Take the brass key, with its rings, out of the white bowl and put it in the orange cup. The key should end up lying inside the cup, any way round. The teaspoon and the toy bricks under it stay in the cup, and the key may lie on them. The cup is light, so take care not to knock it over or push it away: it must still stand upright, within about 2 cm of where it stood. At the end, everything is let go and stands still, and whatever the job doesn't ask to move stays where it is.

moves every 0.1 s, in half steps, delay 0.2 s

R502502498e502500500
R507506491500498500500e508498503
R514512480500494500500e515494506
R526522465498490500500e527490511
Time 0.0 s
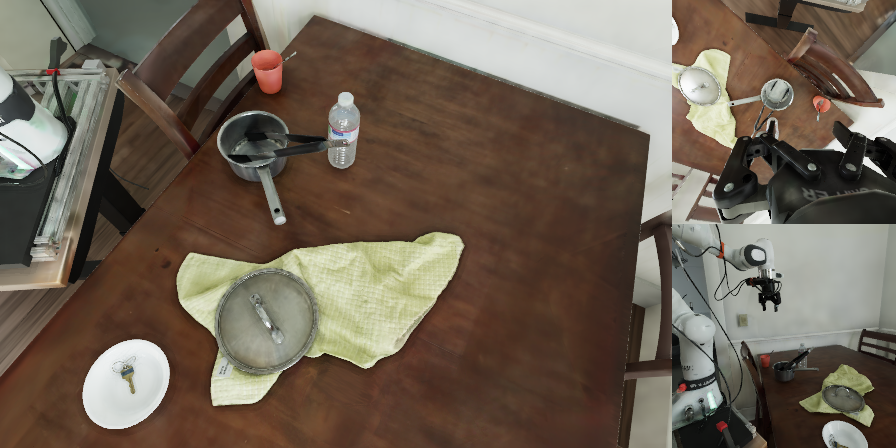C563 R440568385510599509479493597088e312500375

R539530446498486498500e539486515
R547540429498484498500e552482518
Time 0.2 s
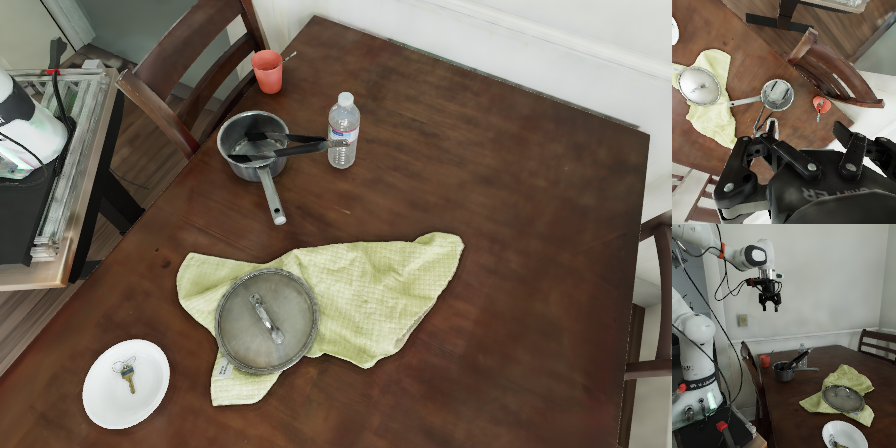C563 R440569384509599509478493597088e313500375

R552550414498480498500e562480519
R556558402498478498500e575480517
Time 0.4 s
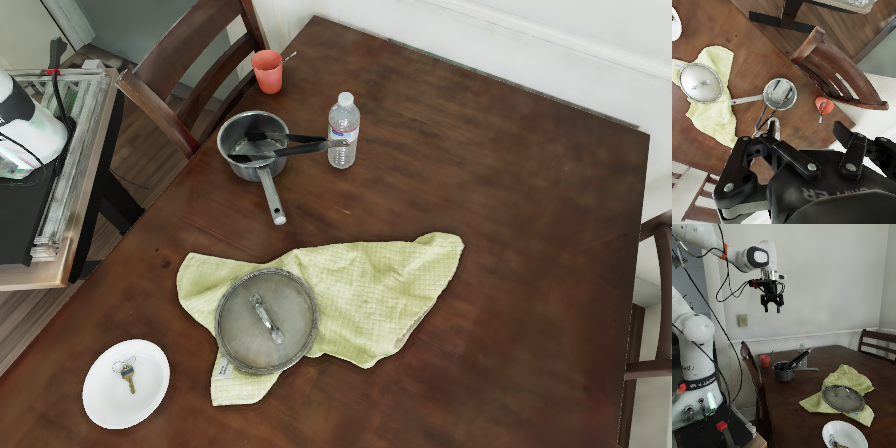C563 R442571381509599509475494597088e315499376

R555564390498476498500e583480514
R554572379498474500500e592482509
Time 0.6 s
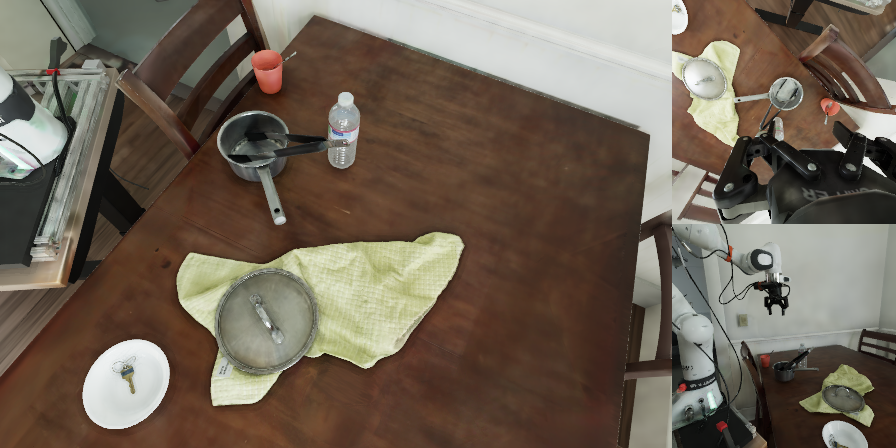C563 R445575374509599508471495596088e319498377

R550578367498472500500e600484502
R545584356496470498500e605488494
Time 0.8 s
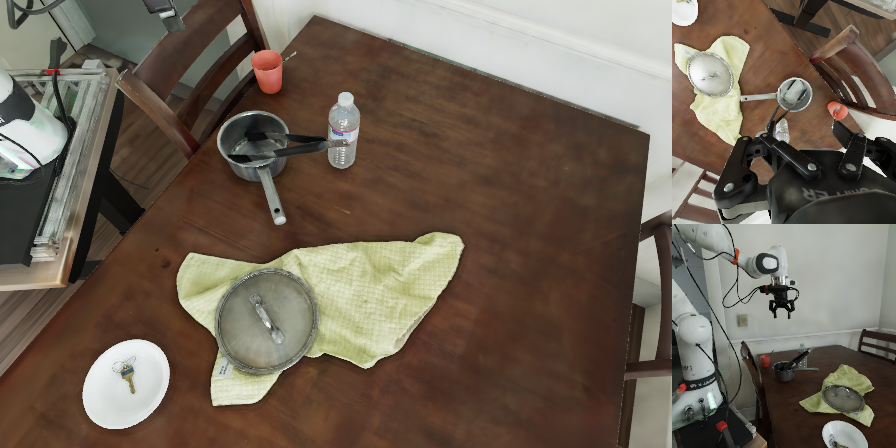C563 R448580366509599507466496594088e324497378

R538588345496470498500e610492487
R527594338496468500500e611496477
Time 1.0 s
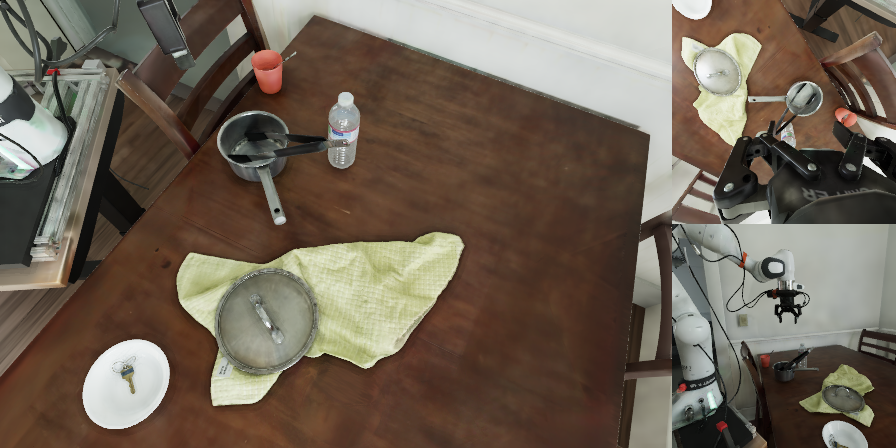C563 R451587356509599506460498591088e330495378

R516600333496468500500e613502467
R502604329496468500500e612508457
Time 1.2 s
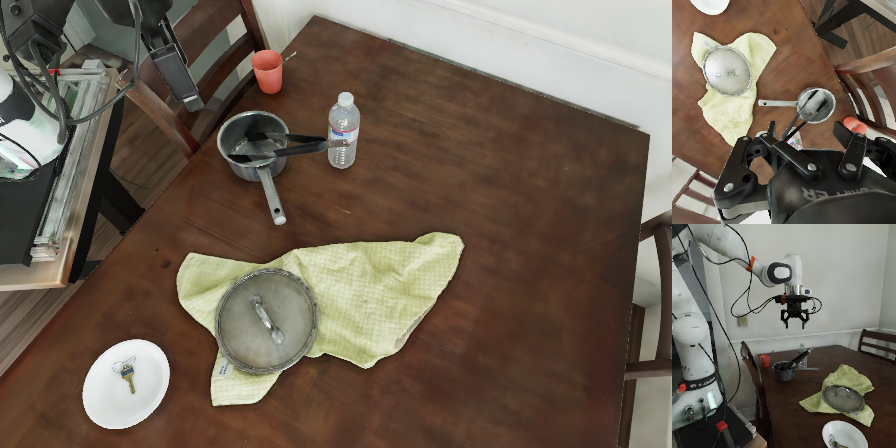C563 R452594345508600505453499588088e337495378

R488608325496468500500e607514448
R474610328496468500500e601518441
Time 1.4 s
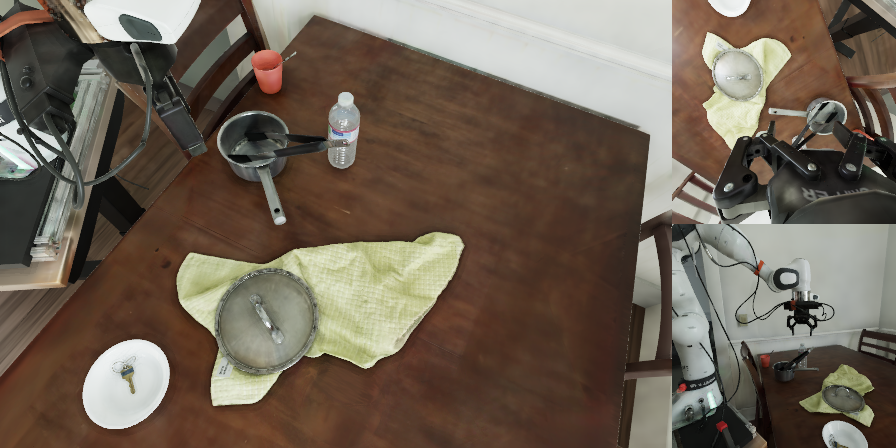C563 R452602332507600504447500584088e344495376

R461612330496468502500e594524435
R449610337496468502500e587528430
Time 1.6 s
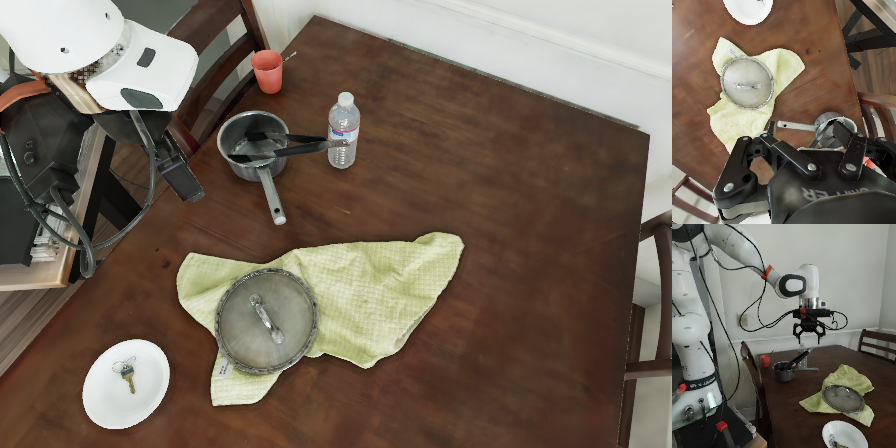C563 R450610319507600503440501580088e351495372

R439608346496468502500e577532426
R432604357498470502500e567536423
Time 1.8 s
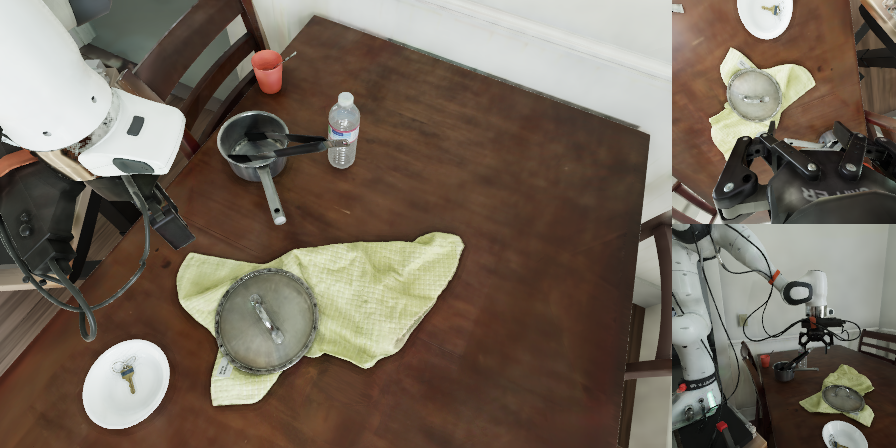C563 R445619307505600503434502575088e357497368

R429600371498472502500e557536424
R431594385498472502500e549538427
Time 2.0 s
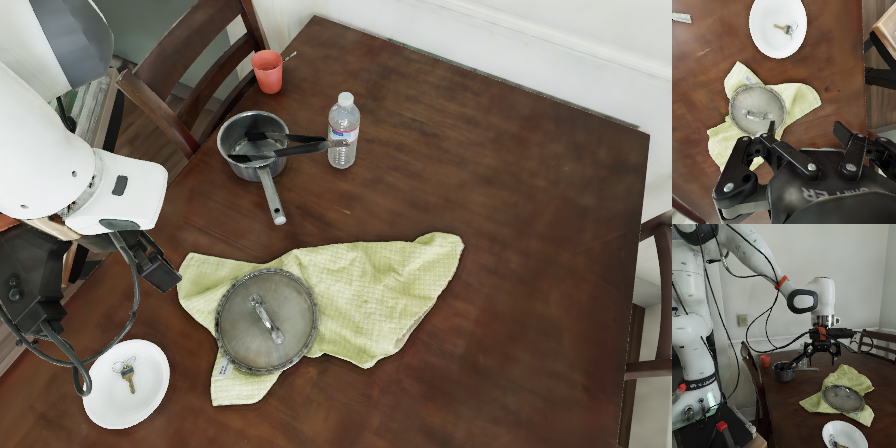C563 R439627296504600502429501570088e362499363

R433586400498474502500e540536430
R438576412498476502500e532534437
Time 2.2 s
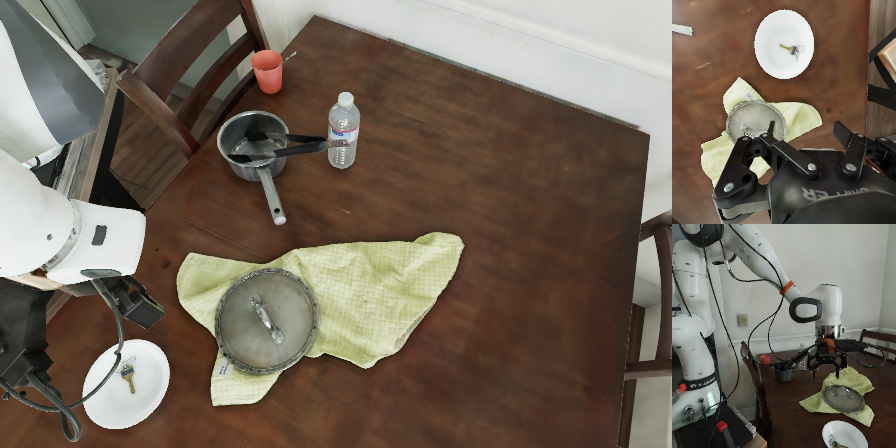C563 R432635286502600501425501566088e366501358

R444564425498480500500e525532444
R453552438498484500500e517528454
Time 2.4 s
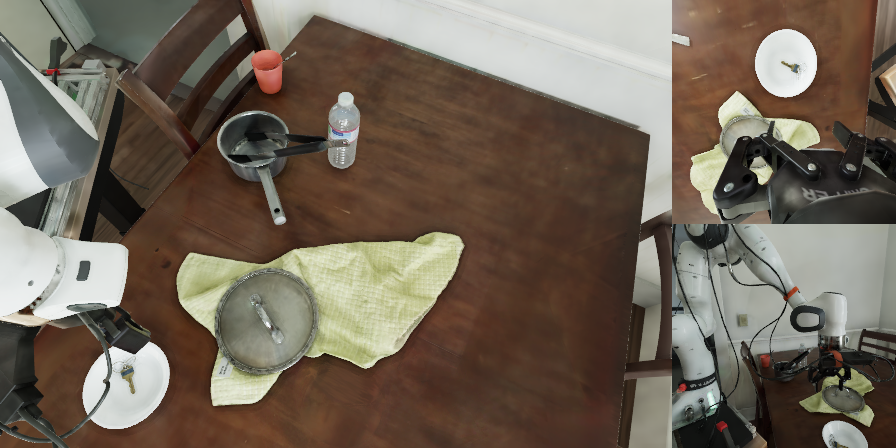C563 R425642279500600501421500561088e369504353

R465538452500486498500e512522463
R482524466500490498500e509516475
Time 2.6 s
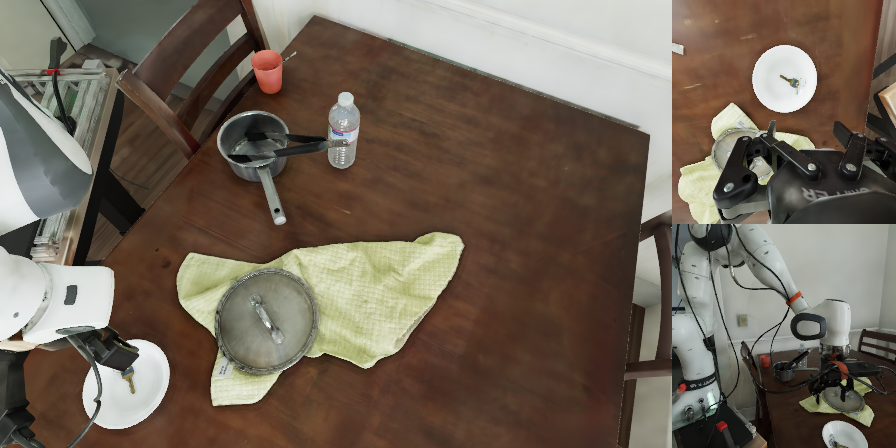C563 R420647274499600500418499557088e371506349

R497510477500494496500e506510485
R506502483
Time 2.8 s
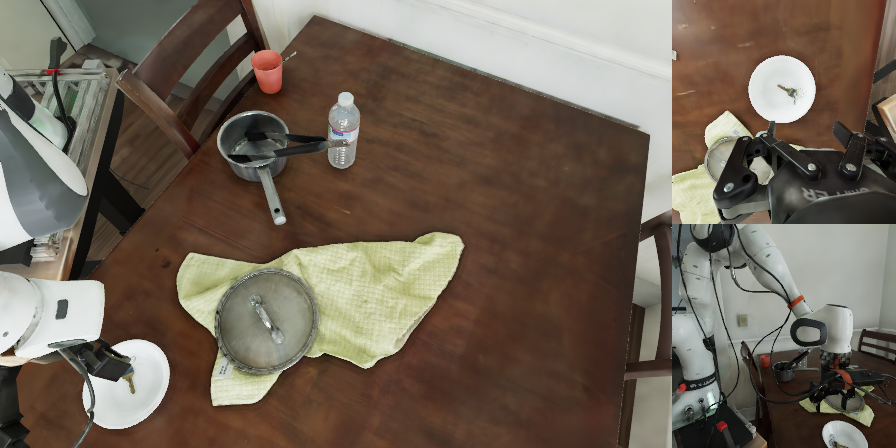C563 R416651271498600501416498555088e371507346

R510496487
R507496489
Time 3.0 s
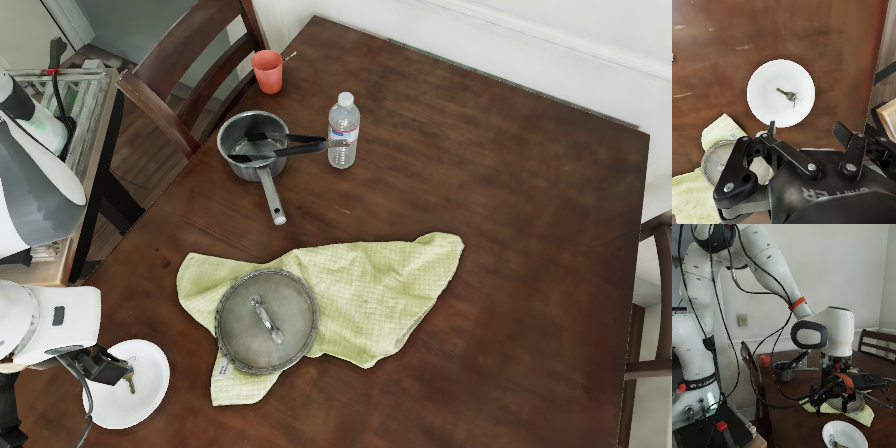C563 R415652270498600501416498554088e372508345

R507496489
R507496491
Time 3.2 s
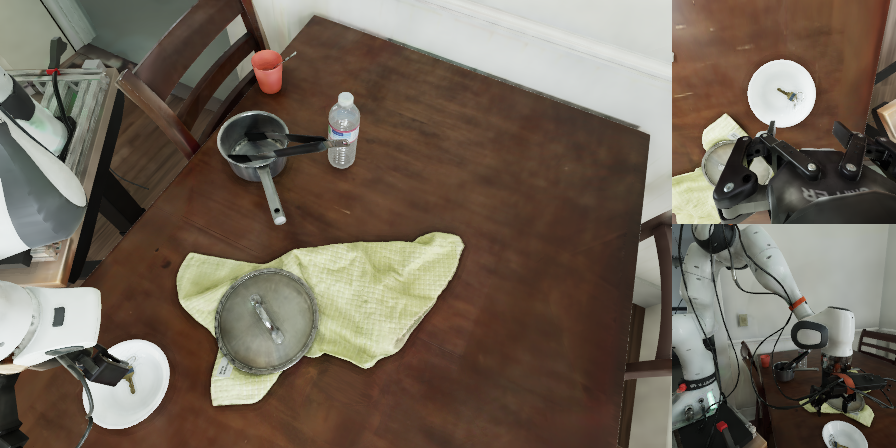C563 R415652270499600501416498554088e372508345

R505498491
R503500492
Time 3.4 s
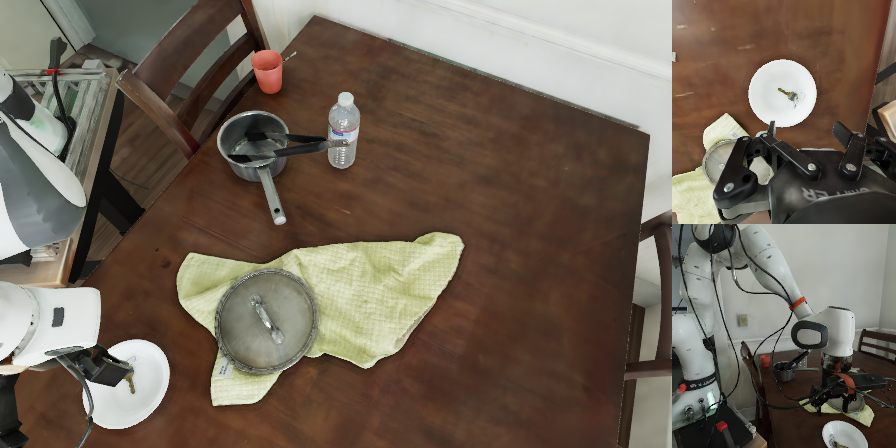C563 R416651270499600501416499554088e372508345

R500502496
hold
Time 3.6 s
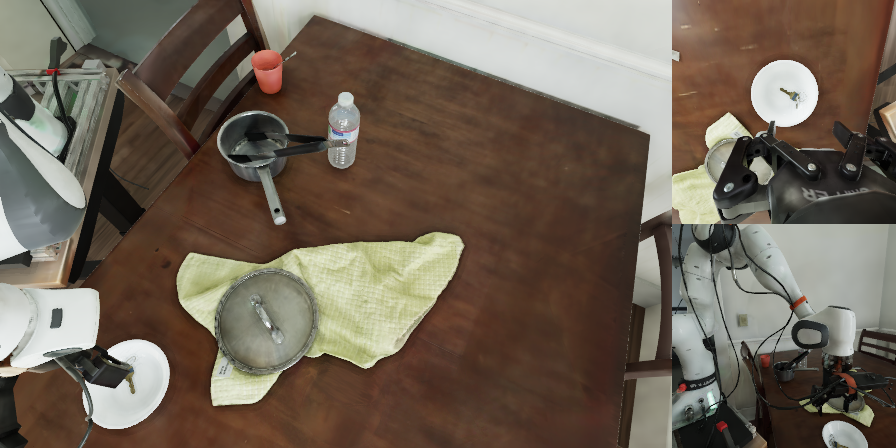C563 R416651269500600501415500553088e372508345

hold
hold
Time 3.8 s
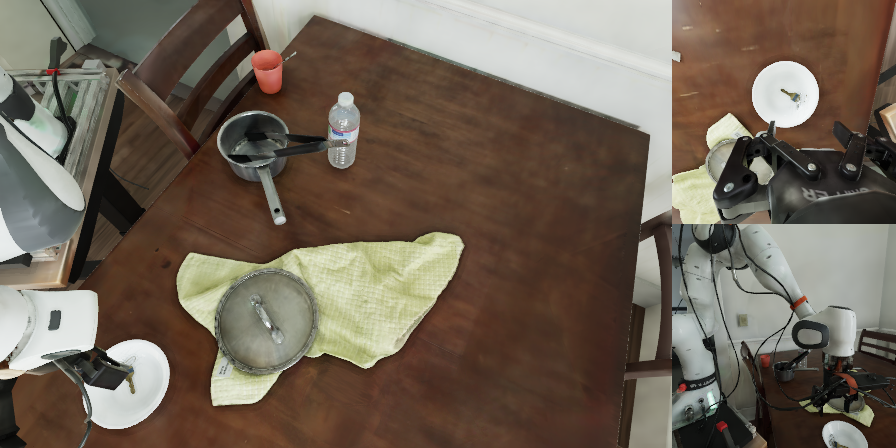C563 R416651269500600501415500553088e372508345

hold
hold
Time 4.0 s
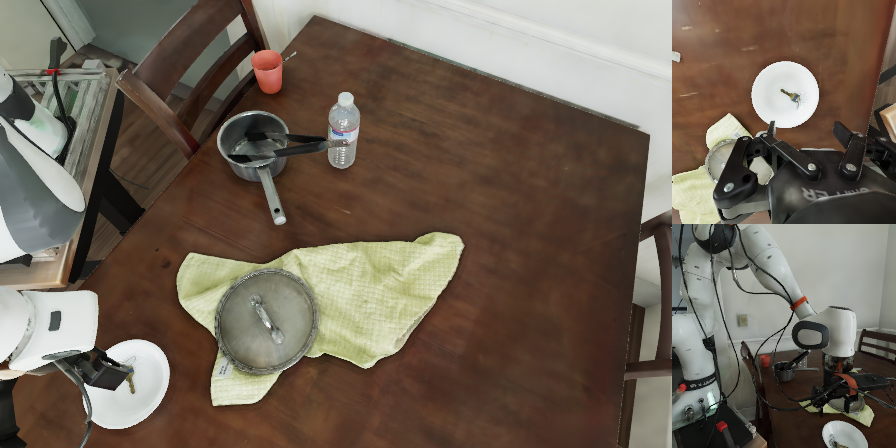C563 R416651269500600501415500553088e372508345

R500512498500500500460
R498526496500500500460
R497538494500500500460
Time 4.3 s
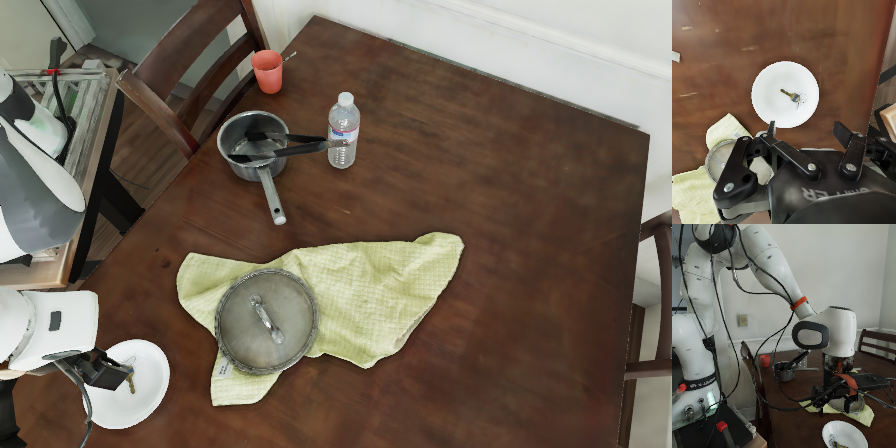C563 R416652269500600500415500553087e372509345

R495546491500502502460
R495550491500502502460
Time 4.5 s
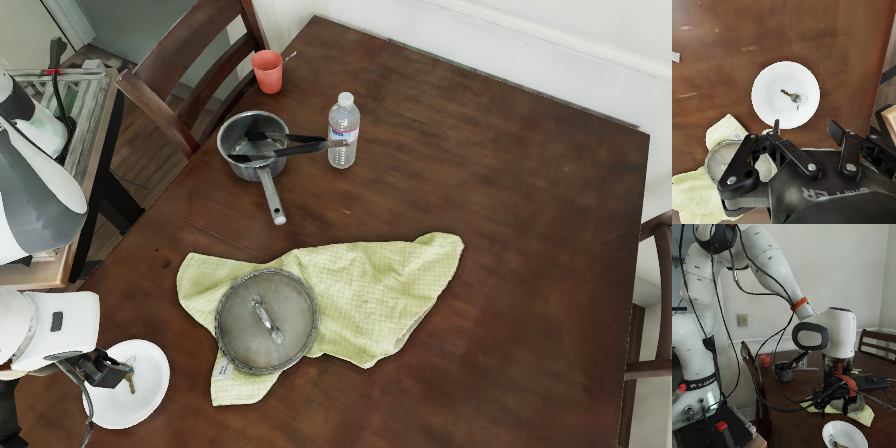C563 R416653269500600500415500553071e373509344

R497550490500502500465
R501548492500502500474
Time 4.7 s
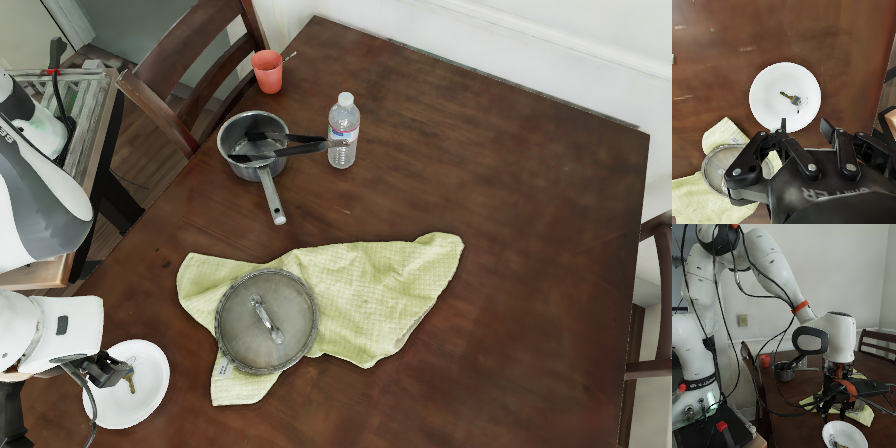C563 R415656268500600500416500554052e374511342

R501546492500502500484
R501542494500500500493
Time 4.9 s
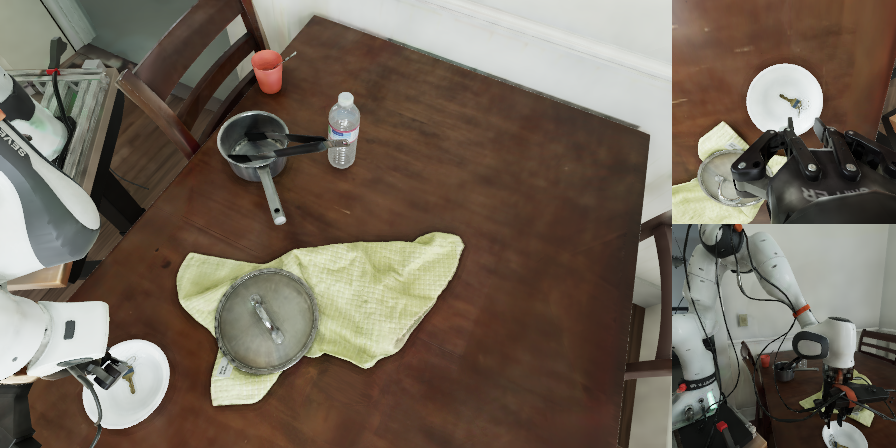C563 R415660268500600500416500554033e376513340

R502538496
R502526496
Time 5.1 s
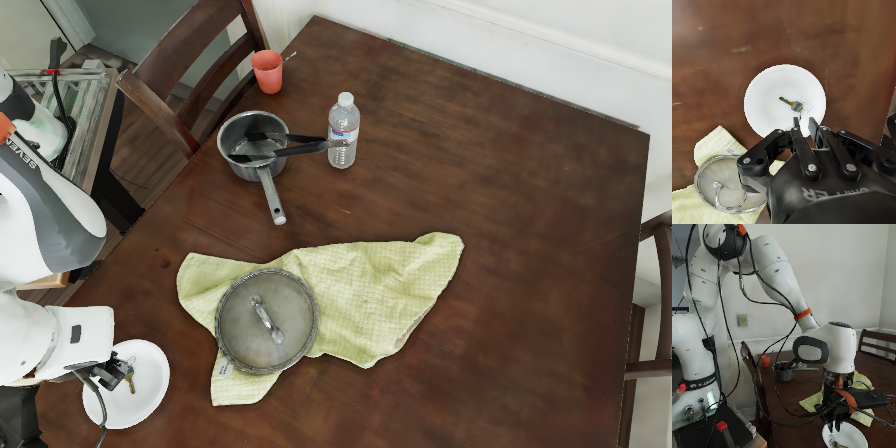C563 R415663267500600500416500555021e377514339

R502522498
R502518500
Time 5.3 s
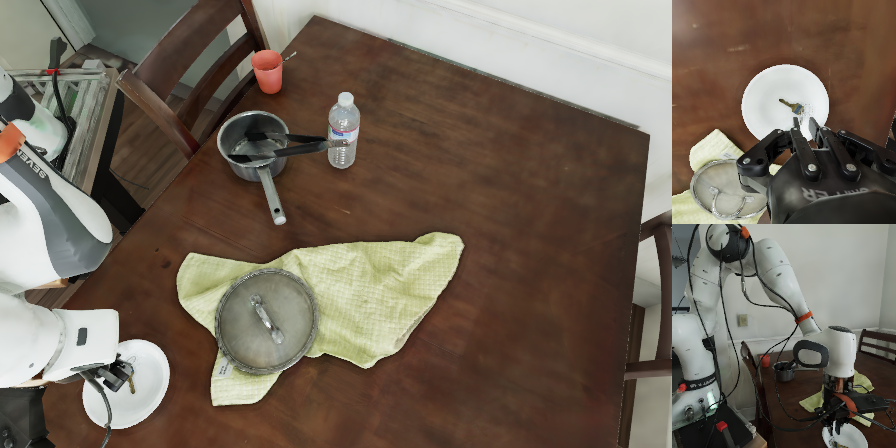C563 R415666267500600500416500554022e378516337

R502514500
R500514502
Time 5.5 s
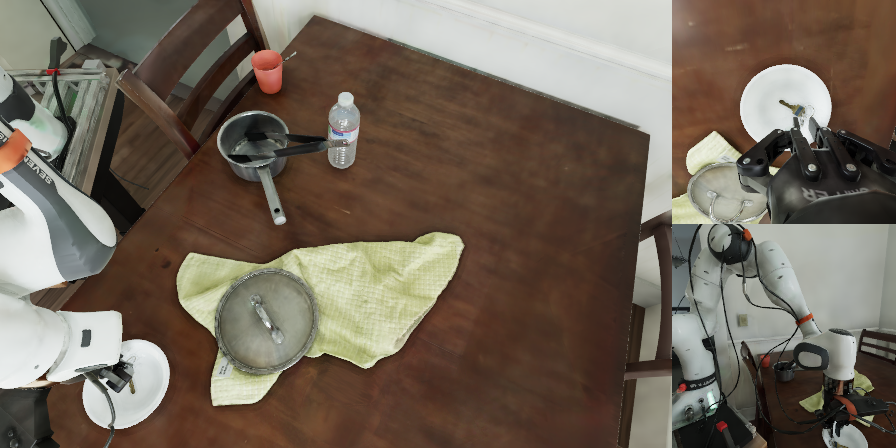C563 R415668267500600500416500554022e379517336

R498516504
R498512504
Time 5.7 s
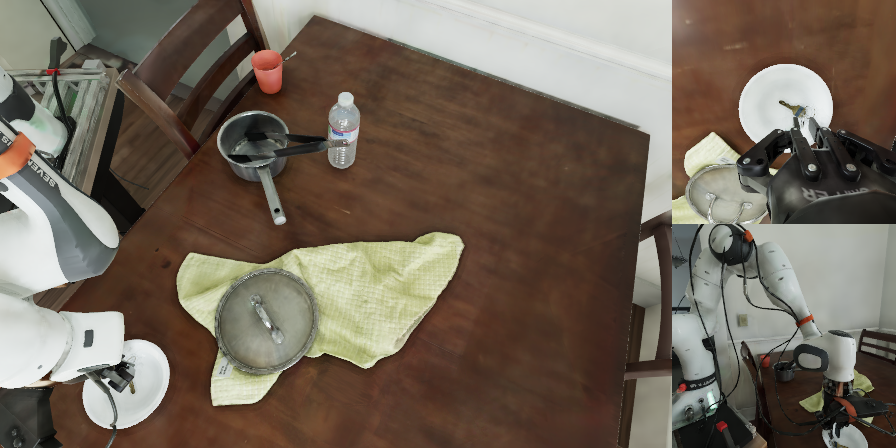C563 R415669267500600500416500554022e379518336

R498512504
R498510504
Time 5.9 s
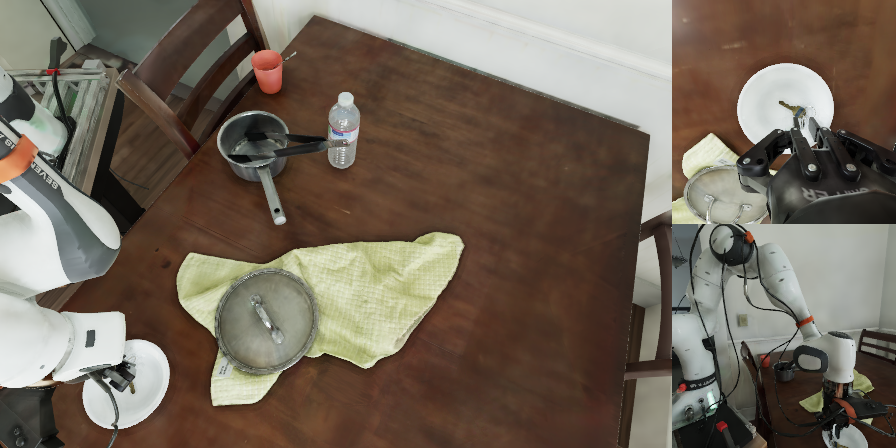C563 R415670267500600500416500554022e380518335

R498506504
R500504504
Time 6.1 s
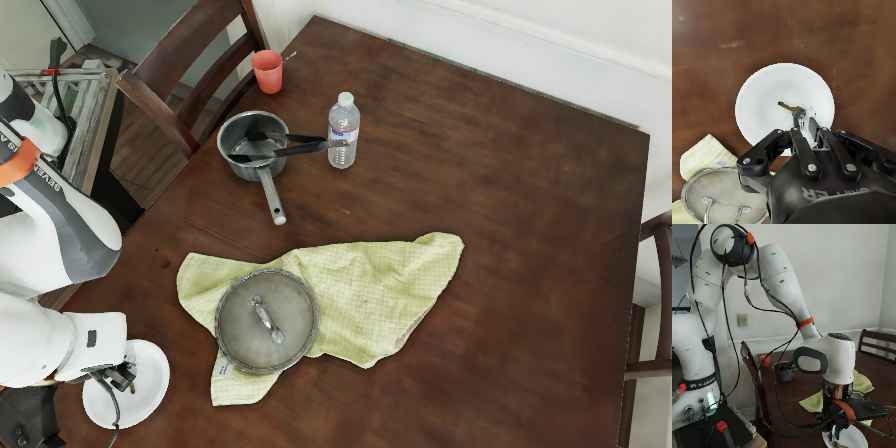C563 R414671268500600500416500554022e380519335

hold
hold
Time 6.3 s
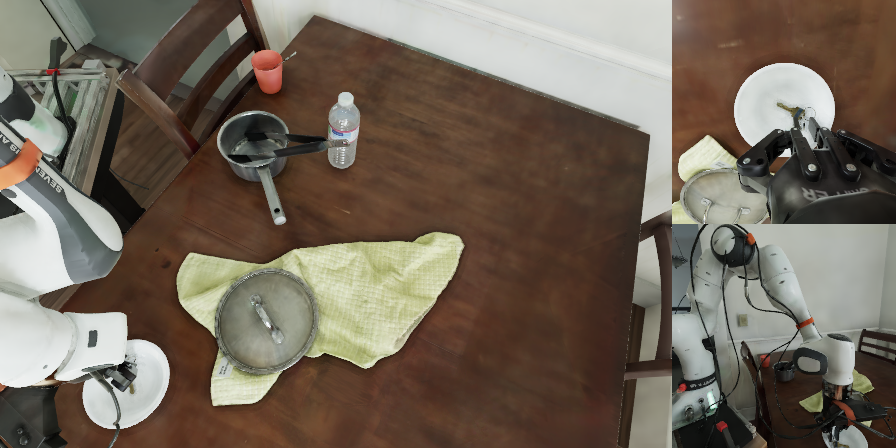C563 R414672268500600500416500554022e380519335

hold
hold
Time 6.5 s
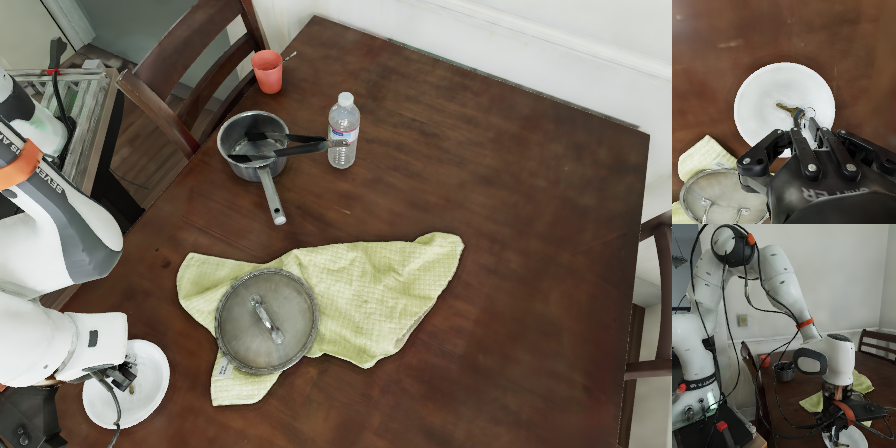C563 R414672268500600500416500554022e380519335

R498500502500500500478
R498500502500500500478
R498500502500500500481
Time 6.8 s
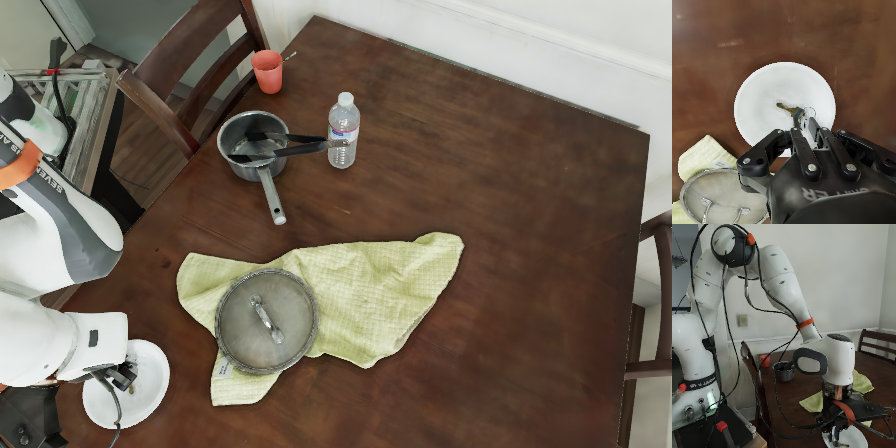C563 R415672268500600500416500554020e380519335

R498500502500500500490
hold
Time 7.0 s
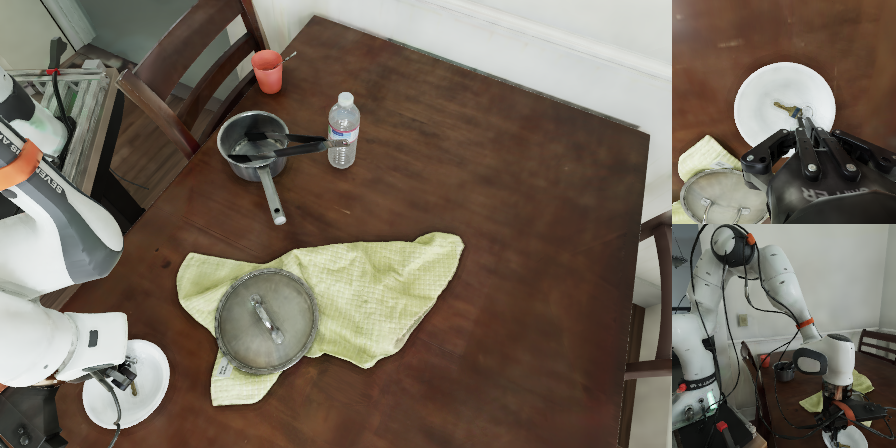C563 R415672268500600500416500554006e380519335

hold
hold
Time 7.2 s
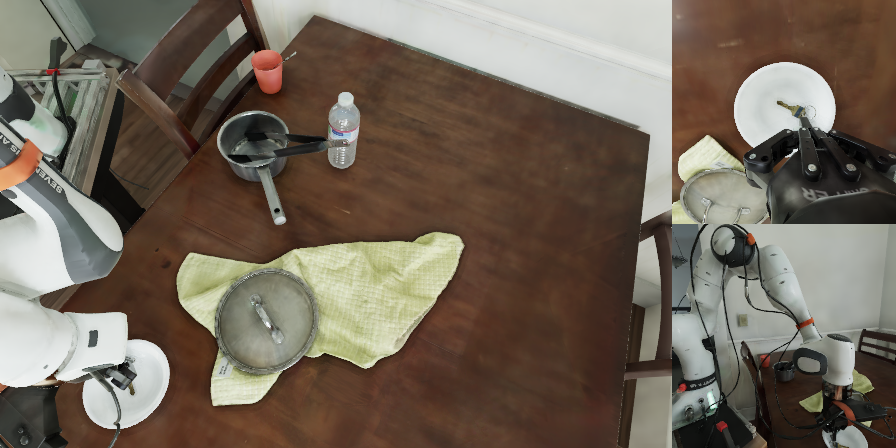C563 R414672268500600500416500554002e380519335

hold
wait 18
R500476502
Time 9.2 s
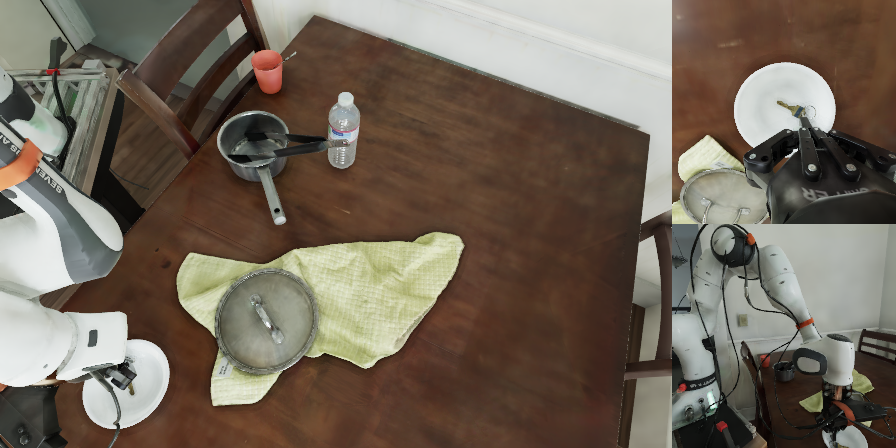C563 R414672268500600500416500554002e380519335

R500452502
R500412500
R502376498
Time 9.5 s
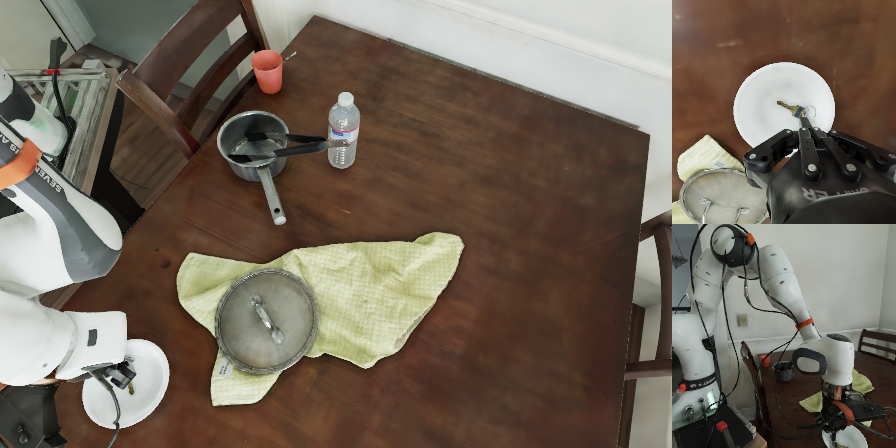C563 R414671268500600500416500554002e379518335

R504350500
R507340507
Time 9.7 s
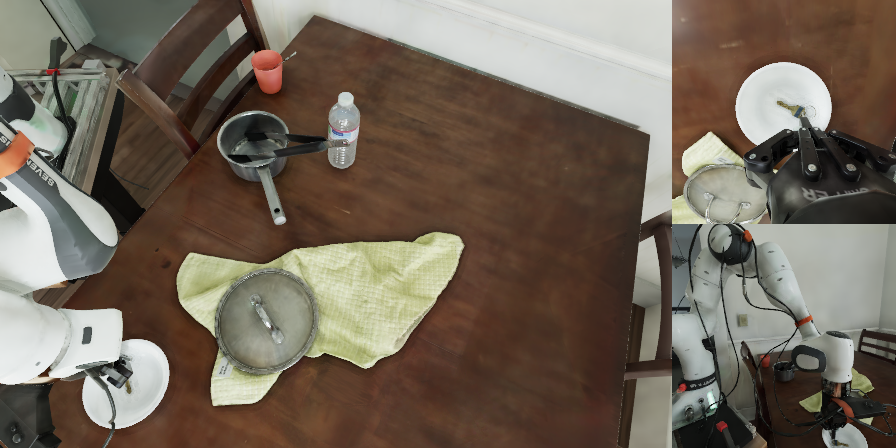C563 R414668268501600500416500555002e378516337

R516342518
R521348525
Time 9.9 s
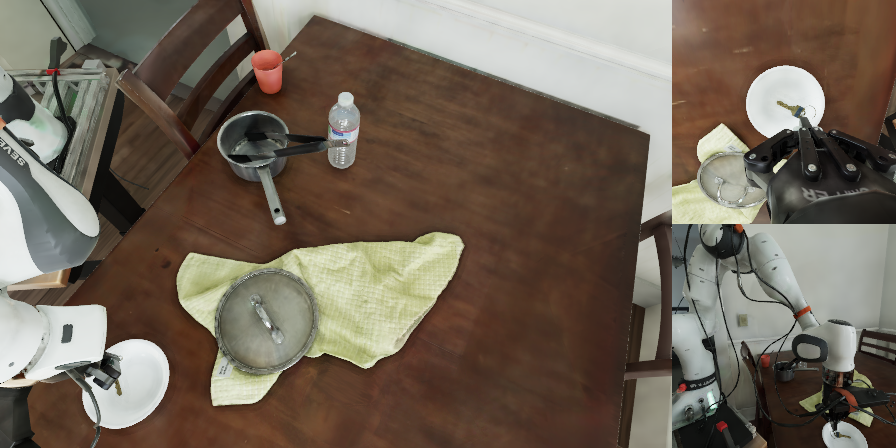C563 R415658267501600500416501554002e374512341

R532358534500504504498
R538364537499504506498
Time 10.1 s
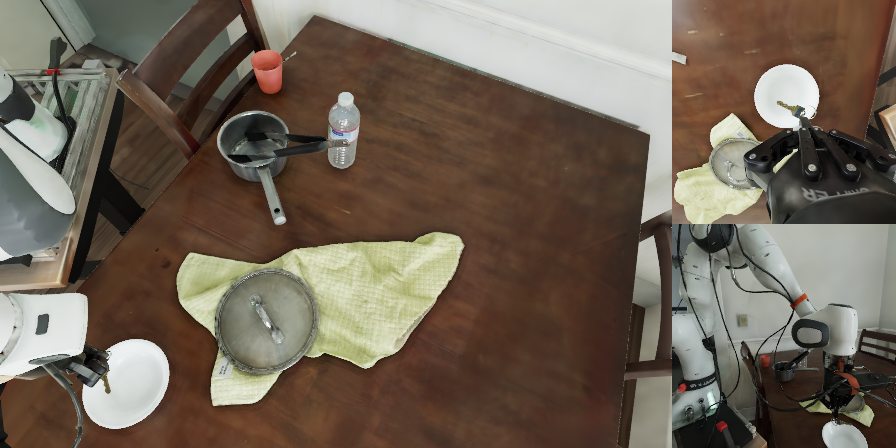C563 R416647268502600501415501553002e370507346

R527402527497506506498
R514438514497506506498
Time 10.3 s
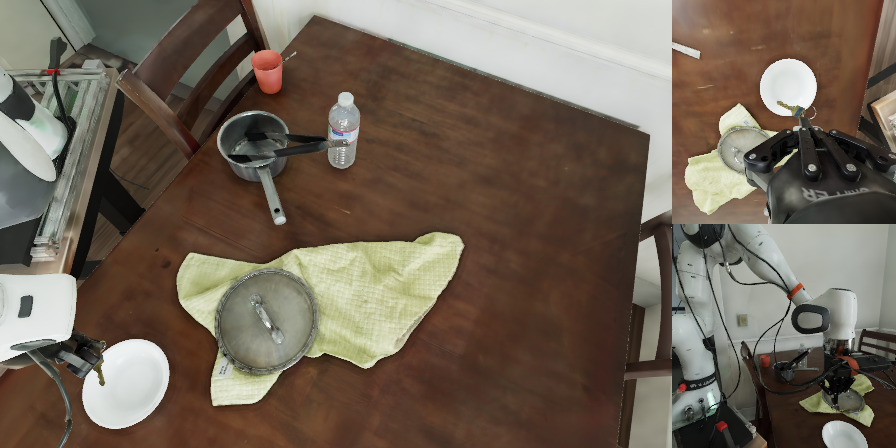C563 R419637271502600501415501553002e366503351

R502470500497506506498
R495488495499506508498
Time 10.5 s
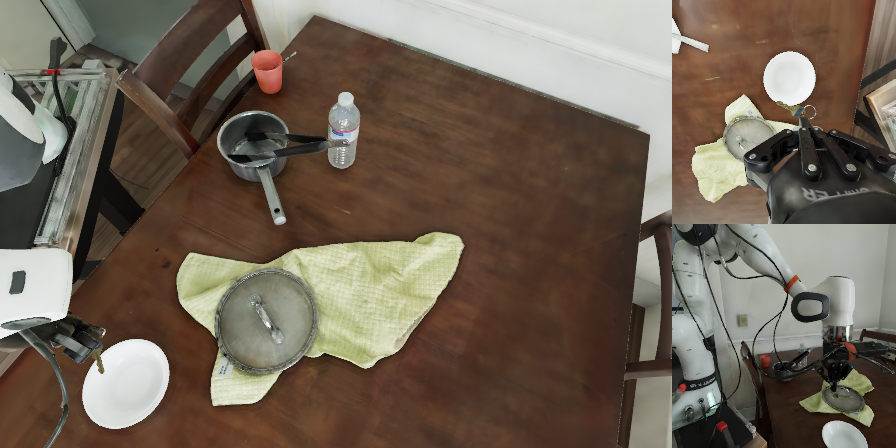C563 R422630273503600501415502553002e363501355

R495492493499506508498
R497490492497504508498
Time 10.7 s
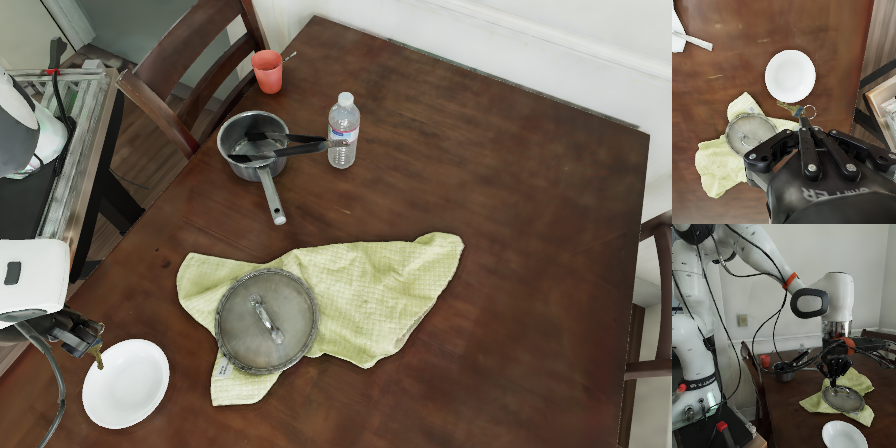C563 R422628274503600501415502553002e362500356

R501490490497504506498
R505488493
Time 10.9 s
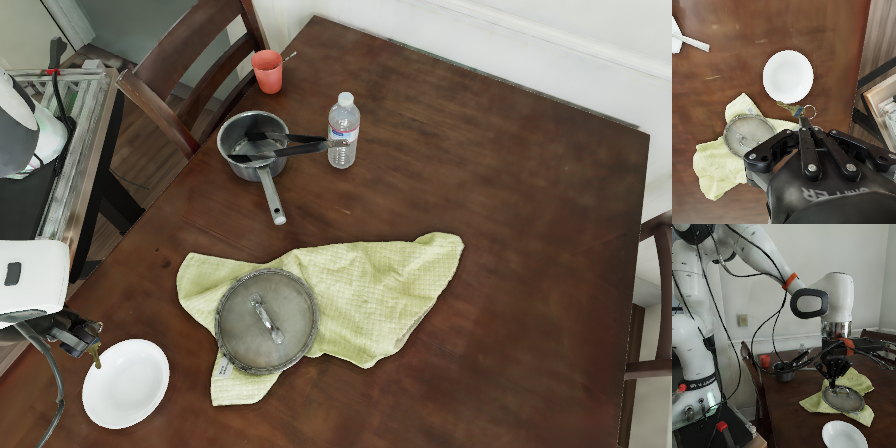C563 R421629274501600501415501553002e362500356

R507490493
R505494495
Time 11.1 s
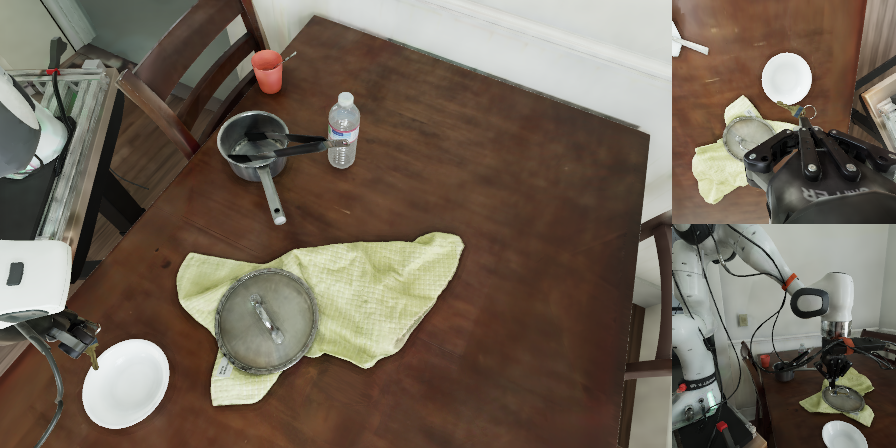C563 R421628274500600500416500554002e362500356

R502498496
hold
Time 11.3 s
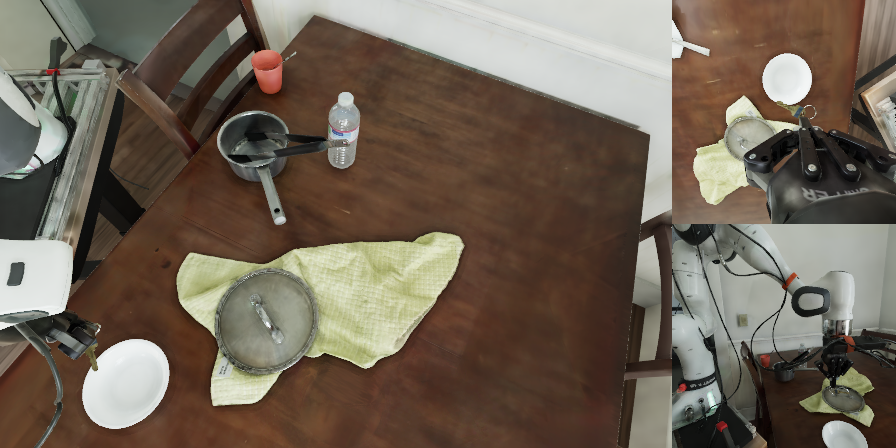C563 R421627273500600500416500555001e362500356

hold
hold
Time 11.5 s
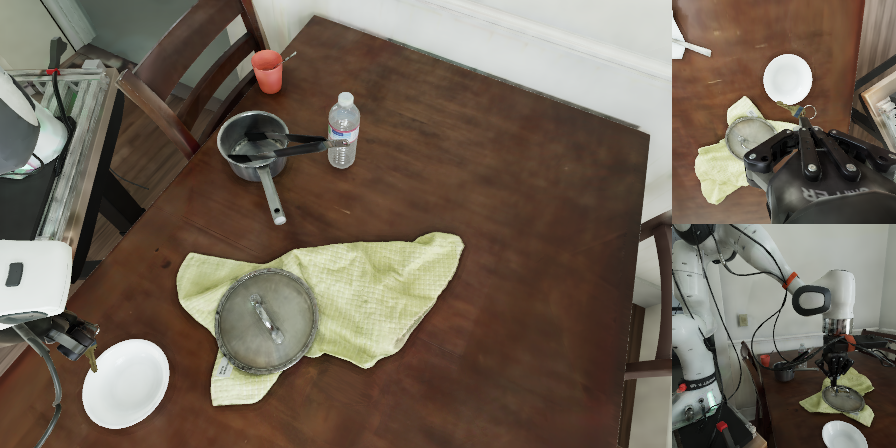C563 R421627273499600500416500555001e362500356

hold
hold
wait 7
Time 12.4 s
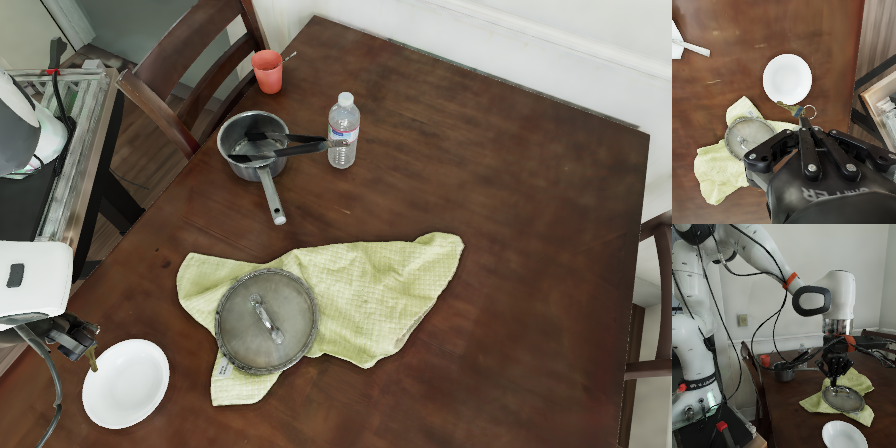C563 R421627273499600500416499555002e363501356

hold
R507500505500496500498e502500500
R530502522500490502498e508502503
R561504549502478504498e519504508
R597506586503464508498e533506514
R628508626504452515498e548510522
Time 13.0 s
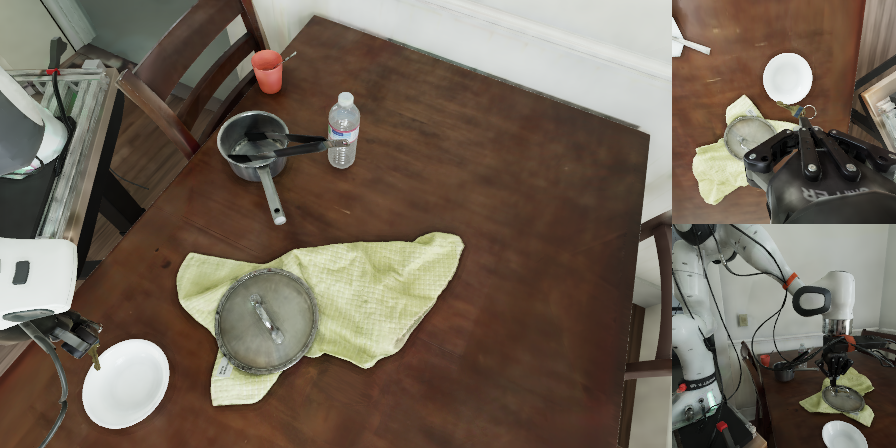C563 R423628275499600500415499553002e363501357

R648510660504440519498e557512529
R657512693501432522498e566516540
